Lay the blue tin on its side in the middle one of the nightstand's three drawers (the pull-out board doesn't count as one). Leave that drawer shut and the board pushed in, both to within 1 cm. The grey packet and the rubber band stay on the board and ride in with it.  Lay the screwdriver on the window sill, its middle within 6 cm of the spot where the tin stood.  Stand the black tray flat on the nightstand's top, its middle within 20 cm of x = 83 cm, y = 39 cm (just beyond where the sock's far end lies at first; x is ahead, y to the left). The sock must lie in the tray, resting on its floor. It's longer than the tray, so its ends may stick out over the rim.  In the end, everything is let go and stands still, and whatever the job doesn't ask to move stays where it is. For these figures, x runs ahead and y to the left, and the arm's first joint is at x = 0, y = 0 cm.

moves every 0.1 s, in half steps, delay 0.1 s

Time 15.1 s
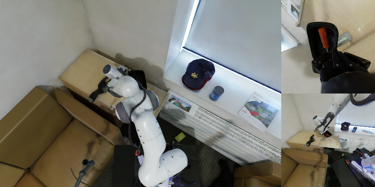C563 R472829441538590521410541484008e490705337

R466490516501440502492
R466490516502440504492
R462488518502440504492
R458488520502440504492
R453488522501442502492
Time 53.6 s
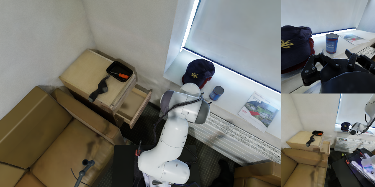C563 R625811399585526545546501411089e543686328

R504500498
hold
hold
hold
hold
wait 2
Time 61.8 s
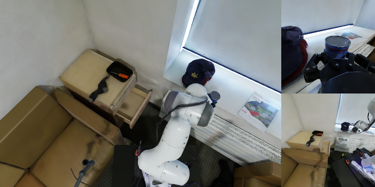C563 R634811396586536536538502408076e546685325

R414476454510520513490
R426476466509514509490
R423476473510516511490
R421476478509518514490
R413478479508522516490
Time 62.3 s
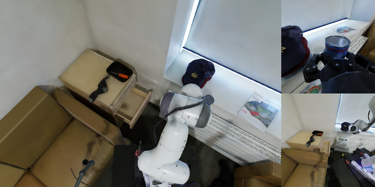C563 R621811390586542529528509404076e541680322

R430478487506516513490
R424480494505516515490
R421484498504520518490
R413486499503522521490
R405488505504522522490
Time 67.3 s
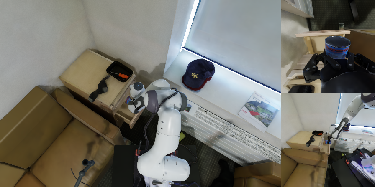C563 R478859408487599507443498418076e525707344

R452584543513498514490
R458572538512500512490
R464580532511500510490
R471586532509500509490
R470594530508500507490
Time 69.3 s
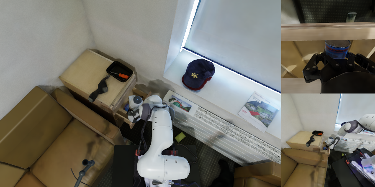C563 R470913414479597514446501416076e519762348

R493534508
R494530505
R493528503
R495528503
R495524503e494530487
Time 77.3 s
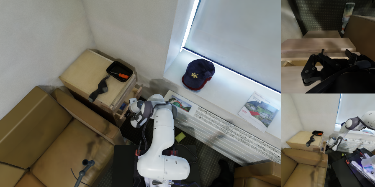C563 R461902409464591522447499415089e522756349

R419506563517498521500
R436504557515500517500
R447504552513500514500
R455504546511498510500
R461502543511498510500
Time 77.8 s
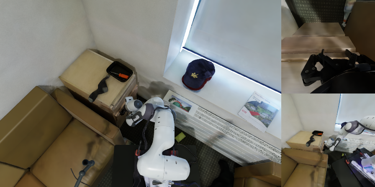C563 R451903414458587524447498415089e522764348

R464502541511498508500
R473502537511500508500
R477502535511500508500
R477502535511500508500
R472500538511498508500
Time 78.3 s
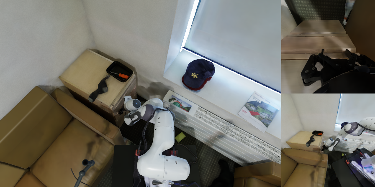C563 R448904416457587525447498415089e521767347

R467496538511500508500
R467494538509502509500
R467492538510502511500
R467490538510502511500
R468490535510504511500
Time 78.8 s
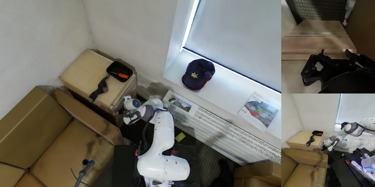C563 R448905416457587524449499414089e521768346

R468488535510504511500
R468486535510504511500
R468486535510504511500
R470484534510504511500
R472482535510504511500
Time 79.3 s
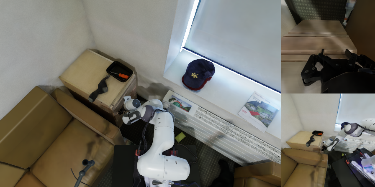C563 R447906416457587524449499414089e521769346

R472480535509504509500
R474478534509504509500
R474476534509504509500
R474476534509504509500
R499480516509504509500
R521482499509504509500
R546486480509504509500
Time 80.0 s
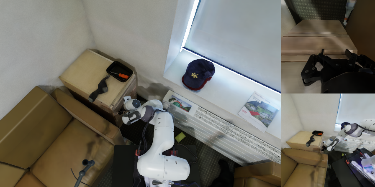C563 R447906416456587524449499414089e521769346

R548486479508504507500
R569458478507500501500
R580422482506496495500
R576380497505494491500
R570348511502494486500
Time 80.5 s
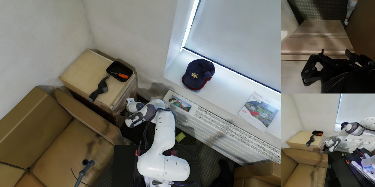C563 R453902414455584529448502414089e524764347

R561330517501494484500
R555324518500494482500
R552330511500494480500
R552338506498494481500
R554342506497494479500
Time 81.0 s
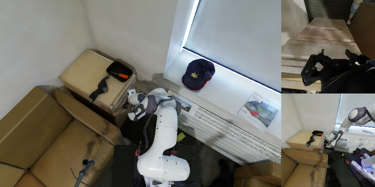C563 R460874422459586531452509413089e526736351

R554344507497494479500
R555342509500494480500
R551340509500494482500
R548342517501494484500e567384446
R542346524501492484500e572402446
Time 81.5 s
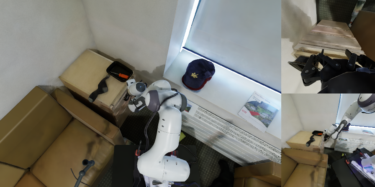C563 R465846428467589531456515411089e528711346

R532364553502494486500
R522384583503494488500
R501422595502494490500
R485454604504494494500
R479478605
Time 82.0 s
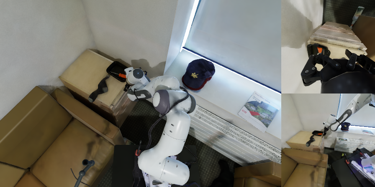C563 R467823438475592530459518411089e535700340

R483496590
R485506585
R489510578
R491506575
R493504570e500560524
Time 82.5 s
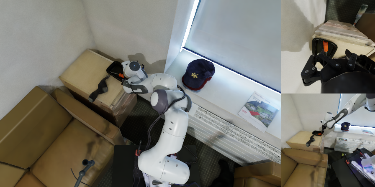C563 R462820450475592530460519410089e532707344

R496502562e501554521
R502502555
R507504552
R510504549
R510502549
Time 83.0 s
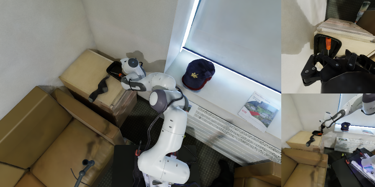C563 R459820455474592530460518410089e531712346

R509502547
R511502541
R513502536
R516504530
R517504527
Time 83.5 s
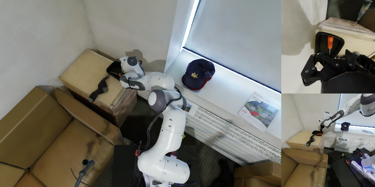C563 R458820458474592530460518410089e529714347

R518504525
R518502525
R516502519
R510502513
R507502506
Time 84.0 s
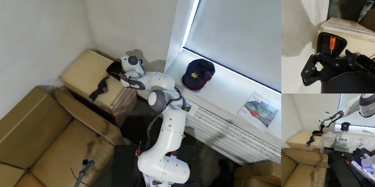C563 R460820461475592531461520410089e529716347

hold
hold
R503498496
R501498497
R500498496
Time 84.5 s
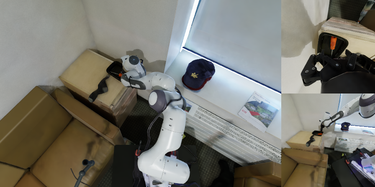C563 R460821462474591531461519410089e530717348

R500500496
R503500496
R503500496
R503500496
R503500496
R503500496
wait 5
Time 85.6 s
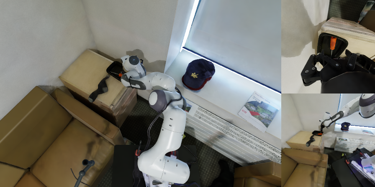C563 R460821462474591531461519410089e530717348

hold
R491524509498504501462
R483548515497508504462
R480556518497508504464
R475566527499508503474
R475566536501508502483
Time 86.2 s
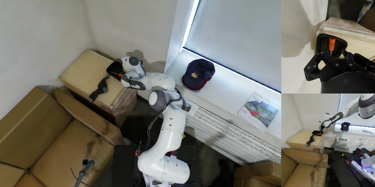C563 R459826461473592529460517410058e529720349

R477560540501508502493
R480548538503508501500
R483542535503506501500
R489538532
R490534529
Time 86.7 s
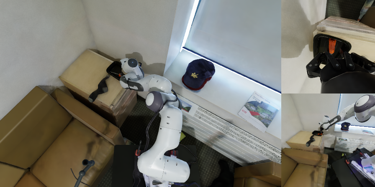C563 R457832463473592529458516411050e526727350

R491534528
R491534527
R490536525
R491534522
R492530521
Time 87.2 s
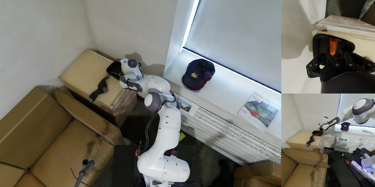C563 R455835465472591530457516411050e525731351

R496524520
R497520517
R499518516
R498518514
R497518512
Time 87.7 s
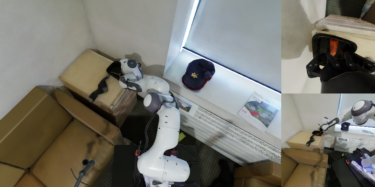C563 R455837466472591530457516411050e523733351

R497516512
R498510510
R500504509
R503498505
R503496501
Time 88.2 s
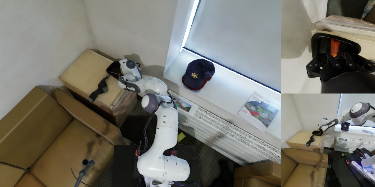C563 R454839467474591531457518411050e521736351

R502496499
R500498496
R500498496
R500498496
R500498496
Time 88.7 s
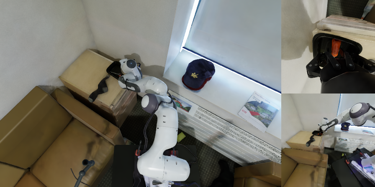C563 R455839468474591531457518411050e521736351

R500498496
R500498496
R500498496
R500498496
R500498496
R500498496
R500498496
R500498496
R501498497
R502496499
R502496499
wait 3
